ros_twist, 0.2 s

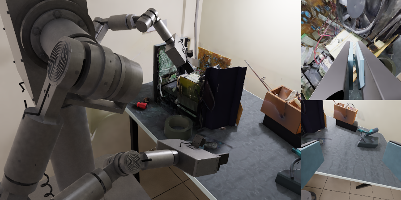R 310 -406 212, 93 0 -38, 10 -96 26, 82. L 556 -3 243, 46 -37 -81, -63 -78 -1, 3. Camera -144 -791 768, 45 71 -55, 84 -53 0

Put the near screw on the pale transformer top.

right_twist: {linear: {x: 0.000, y: 0.000, z: 0.000}, angular: {x: 0.00, y: 0.00, z: 0.00}}
right_gripper: {position: 0.082}
left_twist: {linear: {x: 0.044, y: -0.002, z: -0.013}, angular: {x: -0.04, y: -0.07, z: 0.07}}
left_gripper: {position: 0.001}
